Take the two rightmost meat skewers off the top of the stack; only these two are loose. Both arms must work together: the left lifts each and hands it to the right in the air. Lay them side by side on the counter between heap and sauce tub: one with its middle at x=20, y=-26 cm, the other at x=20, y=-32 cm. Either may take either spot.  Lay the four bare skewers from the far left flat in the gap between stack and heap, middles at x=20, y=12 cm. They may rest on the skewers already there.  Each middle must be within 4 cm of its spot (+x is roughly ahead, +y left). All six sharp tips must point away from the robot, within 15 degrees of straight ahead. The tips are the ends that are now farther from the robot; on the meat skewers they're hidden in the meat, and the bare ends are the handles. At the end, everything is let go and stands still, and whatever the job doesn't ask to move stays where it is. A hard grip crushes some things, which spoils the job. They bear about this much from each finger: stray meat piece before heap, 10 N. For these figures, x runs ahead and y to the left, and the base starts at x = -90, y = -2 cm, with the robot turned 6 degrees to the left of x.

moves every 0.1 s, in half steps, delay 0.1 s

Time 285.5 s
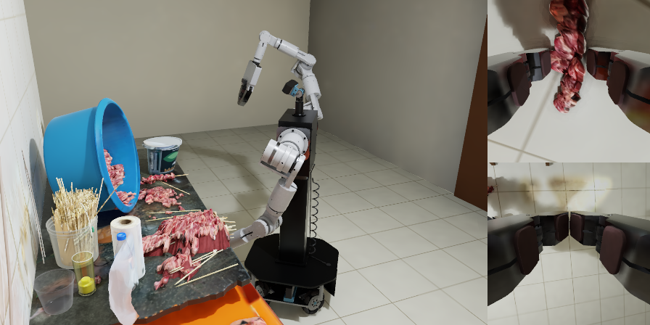C520 R495650934466594505476486596017e603583948 L447904730490599509570500572066e521745699 E495562

L501506502
L501504502
L500504500
L500504500
L500504500
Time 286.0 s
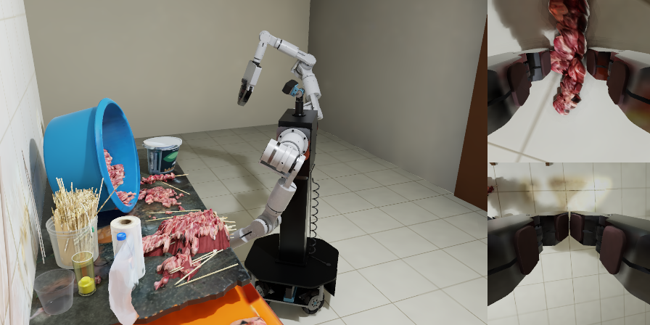C520 R495650934466594505476486596017e603583948 L447905730490599509570500572066e520745700 E495562

L500504500
L501504502
hold
hold
hold
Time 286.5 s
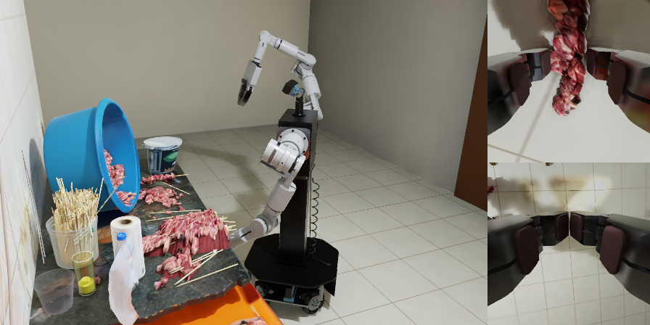C520 R495650934466594505476486596017e603583948 L447906730490599509570500572066e519744701 E495562

hold
L500502500
L500504500
L500504500
L500506500
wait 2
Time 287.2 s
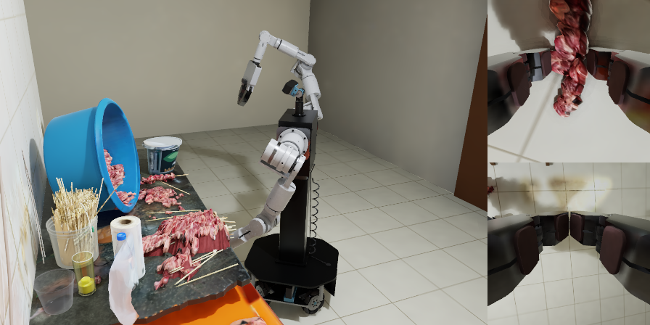C520 R494650934466594505476486596017e603583948 L446906730489599510570501572067e519744701 E495562

L500502500
L500500500
L500500500500500500500
L491494493
L495496498
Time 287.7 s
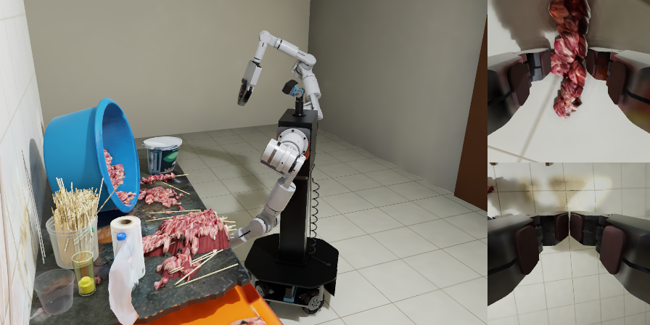C520 R495650934466594505476486596017e603583948 L446905731489599510570501571067e519744701 E495562

hold
hold
hold
hold
hold
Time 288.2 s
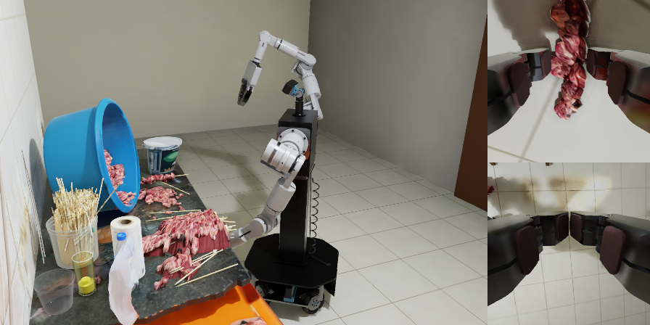C520 R495650934466594505476486596017e603583948 L445905731489599510570501572066e519744701 E495562

hold
hold
L503498503500500500492
L508498505499500498492
L507496506
L503498503
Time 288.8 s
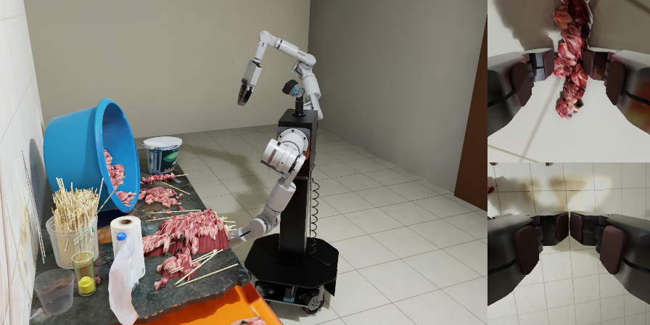C520 R495650934466594505476486596017e603583948 L445904731489599509570501572057e519744701 E495562

L501504502500498500484
L502506499500498500486
L500506500500500500509
L500506500
L500504500500500500506
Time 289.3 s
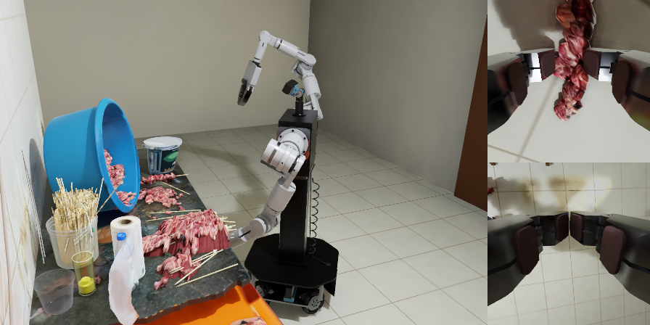C520 R495650934466594505476486596017e603583948 L446906730489599509569501572042e519744701 E495562

L500504500
L501502502500500500491
L501500502500500500489
L498500501502500499506
hold
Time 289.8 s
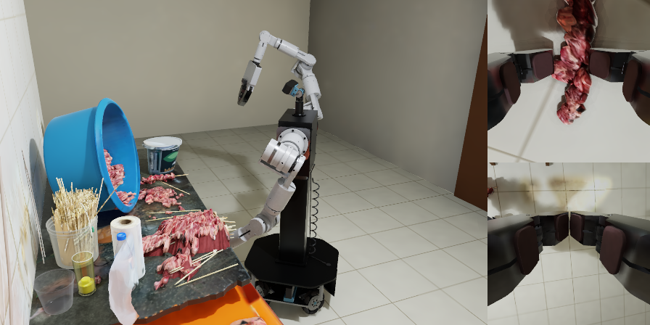C520 R495650934466594505476486596017e603583948 L446906731490599509570500572027e518744702 E495562

L500500500500500500505
L500500500500500500506
hold
L500500500500500500506
hold
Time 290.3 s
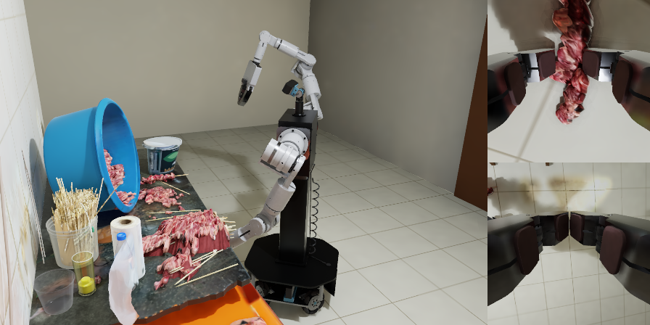C520 R495650934466594505476486596017e603583948 L447906731490599510569500572030e518744702 E495562

L500500500500500500505
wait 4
L500502500
L501504502
L500504500
L500502500
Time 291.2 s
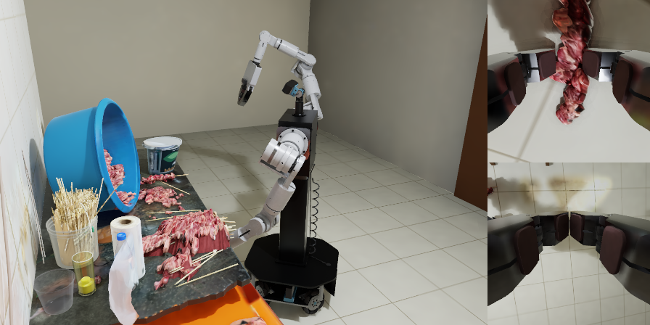C520 R495650934466594505476486596017e603583948 L446907731490599509569500572030e518744702 E495562

L500502500500500500493
L500502500500500500493
hold
L500500500500500500506
hold
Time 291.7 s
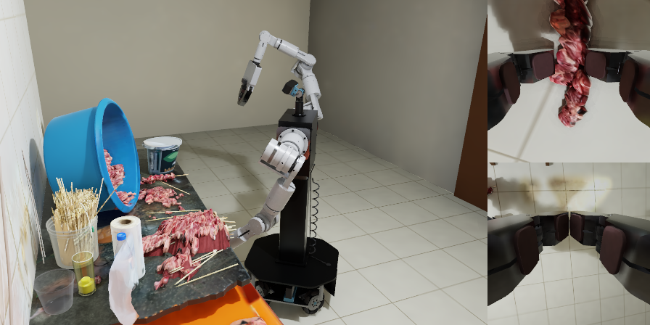C520 R495650934466594505476486596017e603583948 L447907730490599509569500572020e517744702 E495562

hold
hold
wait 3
L500502500
L500504500
L500504500
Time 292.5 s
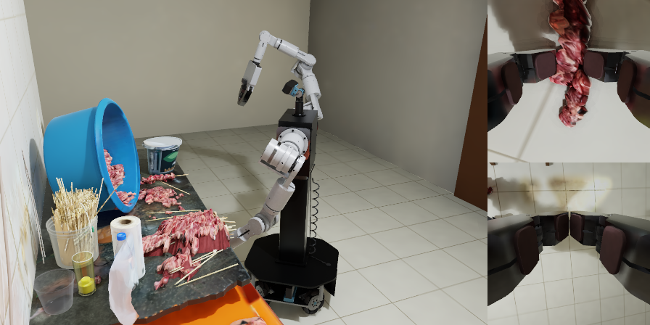C520 R495650934466594505476486596017e603583948 L447908730490599509569500572021e517743703 E495562

hold
L500504500
L500506500
L500506500
hold
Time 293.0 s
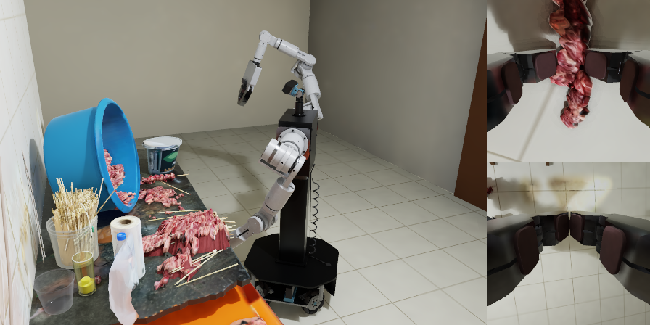C520 R495650934466594505476486596017e603583948 L446908730489599509570501572021e516743703 E495562

hold
hold
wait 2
L500496500
L500492500
L498488501
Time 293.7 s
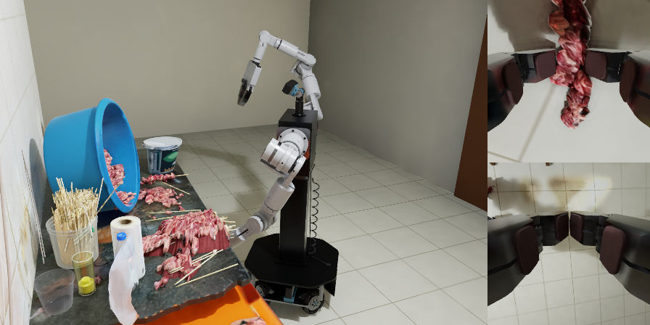C520 R494650934466594505476486596017e603583948 L445907732489599510570500572022e516743703 E495562

L502490499
L500488500
L500486500
L500482500
L502478499
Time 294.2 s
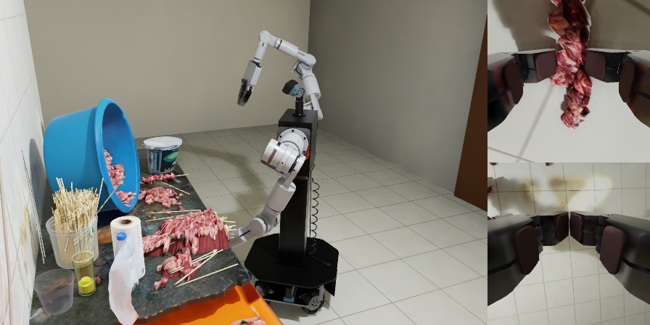C520 R495650934466594505476486596017e603583948 L446904732489599510569500572021e520744701 E495562

L502476499
L500474500
L500472500
L500484500
hold
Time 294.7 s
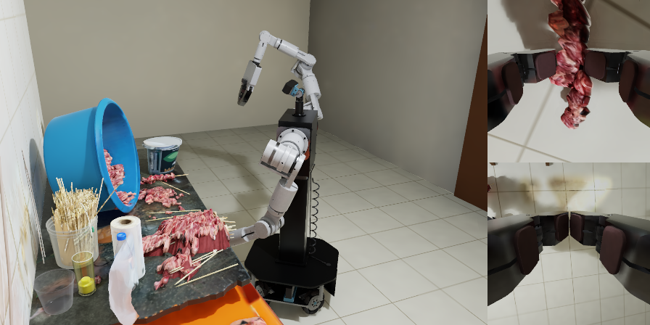C520 R495650934466594505476486596017e603583948 L445897732489599510570500572021e524746698 E495562

hold
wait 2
L498492513503502501500e503500501
L496468555507504502500e510502505
L498436605513504502500e514502510
L503406644518508502500e520502514
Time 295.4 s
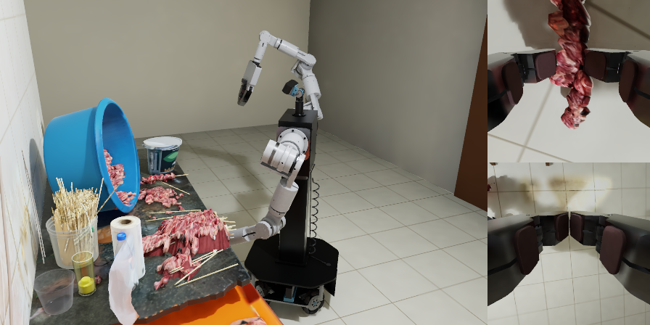C520 R495650934466594505476486596017e603583948 L446891741489598514571498571021e527746698 E495562

L516382667522512501500e526502518
L531364672523512500500e528502519
L540358662525512499500e530502517
L546370639523514500500e527502516
L542394602517512500500e521502511
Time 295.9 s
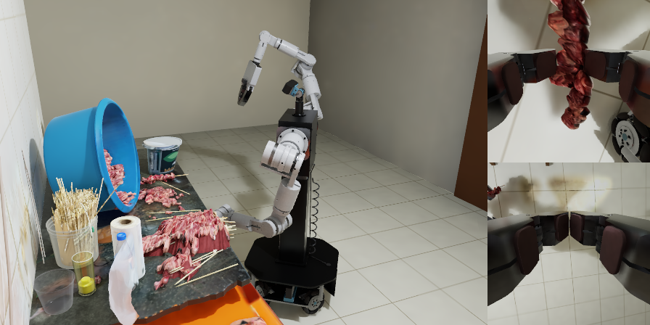C520 R495650934466594505476486596017e603583948 L453857783491593535578484560021e533747702 E495562

L530434559511506500500e514500508
L511474524e508500504
L504496505
hold
hold
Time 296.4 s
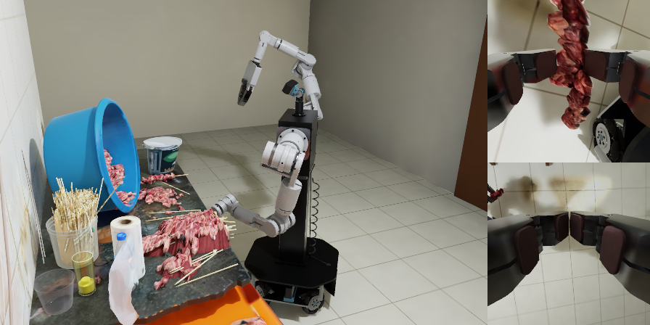C520 R495650934466594505476486596017e603583948 L457848791492591540580481557021e533746705 E495562

hold
L505486519500502500500e490498508
L518450568502510499500e472492521
L542406621503520497500e447484541
L565374649499528498500e429476558
L586362643494532502500e422466567
L597368614490534508500e425458568
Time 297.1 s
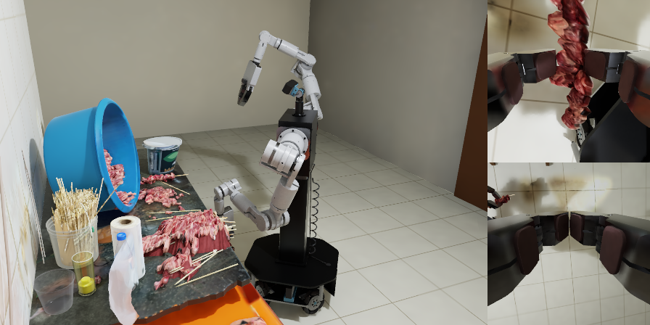C520 R495650934466594505476486596017e603583948 L473825818502592539588480543021e523742714 E495562

L596388571484534510500e430454566
L581414536481530513500e439454561
L555440512482522515500e453460547
L530466500489514510500e472474529
L508486499495506504500e489490510
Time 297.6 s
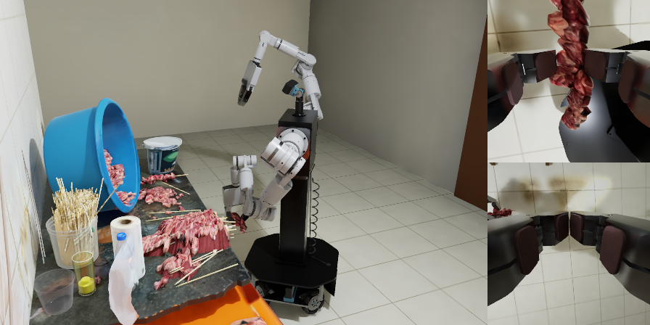C520 R495650934466594505476486596017e603583948 L492805828501597525597493523021e509733727 E495562

hold
hold
hold
hold
L501498502500502500500e497500499
L496494506501506502500e487494500
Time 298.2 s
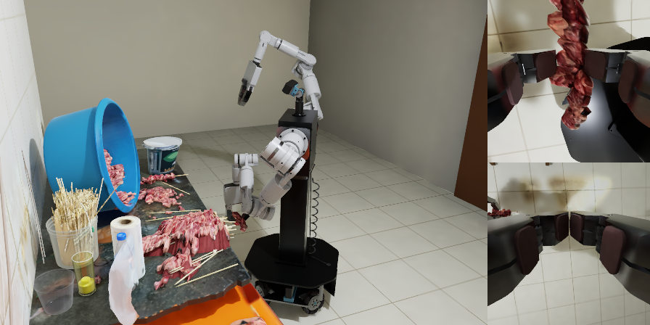C520 R495650934466594505476486596017e603583948 L492805828501597524597493523021e506731729 E495562

L486486509501512504500e473486501
L481478513501518504500e459474504
L474470516500522504500e446462509
L468462516500528506500e436452513
L461454514499530509500e429440511
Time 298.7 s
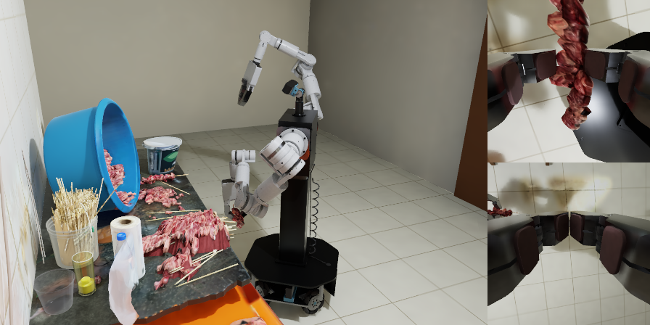C520 R495650934466594505476486596017e603583948 L488798832503597525600496504021e496723731 E495562

L457446511499532509500e424428513
L453438511499534509500e421416512
L450430508497534510500e421402512
L446420505497536510500e426388512
L445410501497534510500e431378508
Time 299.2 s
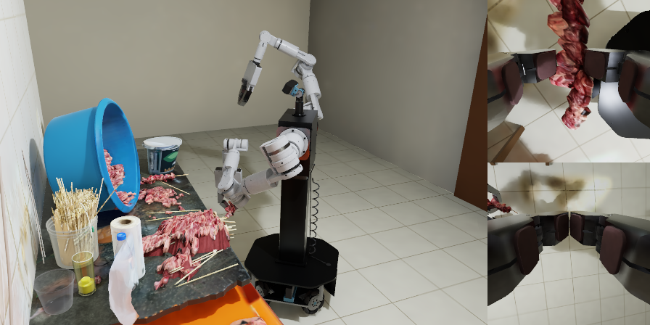C520 R495650934466594505476486596017e603583948 L478782834504597522596503471021e478700733 E495562

L446402498497532510500e438368506
L451392499499532509500e448360504
L452382498498528507500e460354500
L460374500500526506500e473350497
L467364504503524508500e484350491
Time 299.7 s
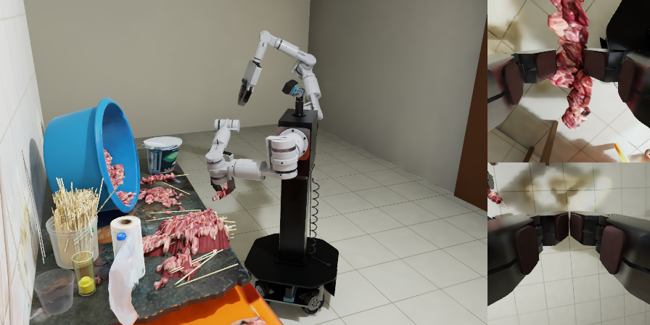C520 R495650934466594505476486596017e603583948 L468754834504598520583507445021e466665733 E495562

L474360505505522509500e497352486
L483356511509522507500e508356482
L492354514511520507500e521360482
L502352516511518507500e532368482
L509356520511518507500e541378483
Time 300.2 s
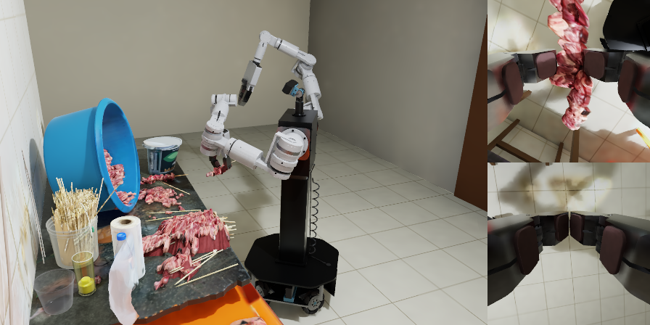C520 R495650934466594505476486596017e603583948 L467717836504596526569516430021e468629729 E495562

L517362524514516508500e544388480
L523368521515514507500e546400475
L527378520515514507500e547414476
L527392520513512506500e546428481
L526408518510510505500e542440487
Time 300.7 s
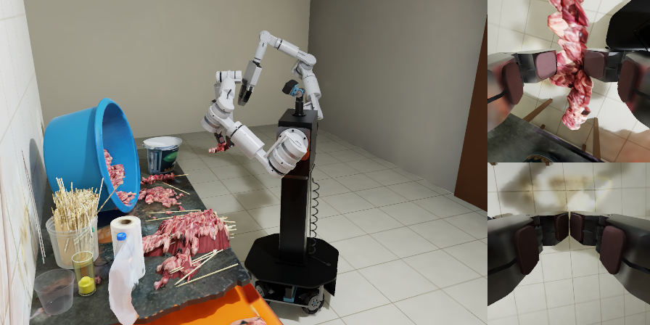C520 R495650934466594505476486596017e603583948 L474685842504593537558528423021e478605724 E495562

L523426515510508505500e535454485
L519446510508506504500e524468485
L508468505e514482493
L503488501e505492496
hold
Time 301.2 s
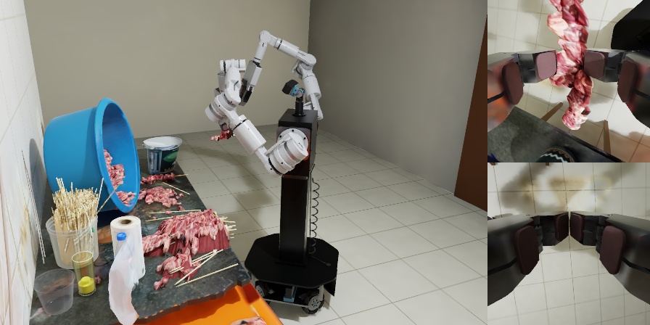C520 R495650934466594505476486596017e603583948 L477672845504591542554534423021e484597722 E495562

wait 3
B500505506
B500509511
B500513516
B500517520
B500518522
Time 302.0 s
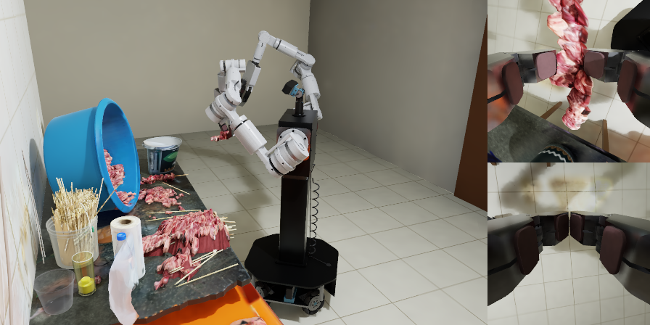C520 R492650931466594504474486596017e599583946 L476672841503591542556534424021e485597719 E495562

B500518523
B500518523
B499518523
B499518523
B499518523
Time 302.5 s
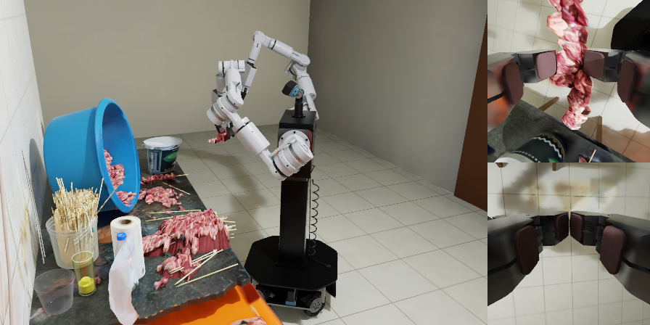C520 R484650921465594502470486594017e591583942 L473672830501591542559534427021e488597709 E495562

B500518523
B500518523
B500518524
B500519524
B500519524
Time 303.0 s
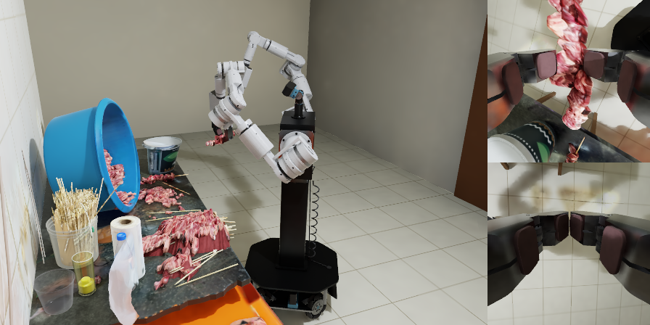C520 R476650911465594501465486593017e582583937 L470672820499591542563534430021e491597700 E495562

B500519523
B500518523
B500518523
B500518524
B500518524
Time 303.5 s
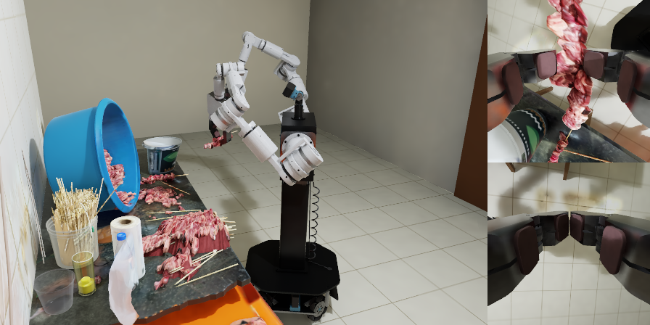C520 R469650901465594499460486591017e574583932 L467672809497591542566534433021e494597690 E495562

B500518524
B500518524
B500518523
B500518523
B500518523
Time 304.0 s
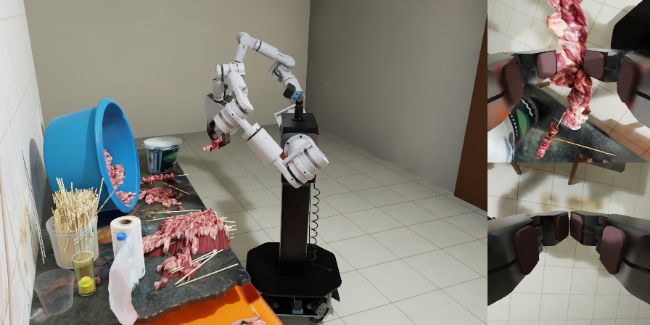C520 R463650890465594497456486589017e566583927 L465672798494591542569534436021e498597681 E495562

B500518523
B500518523
B500518524
B500518524
B500518524
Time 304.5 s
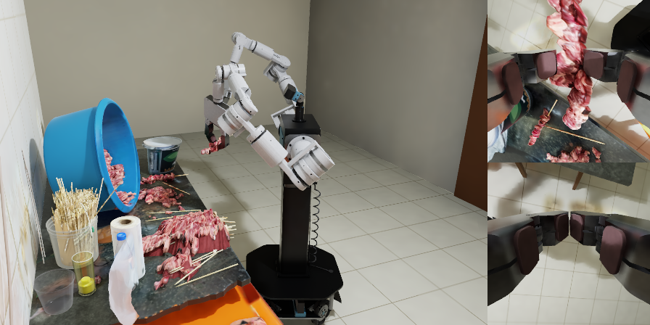C520 R457650879466594495452486586017e558583921 L464672788492591542572534440021e503597672 E495562

B500518524
B500518523
B500518523
B500518523
B500518523
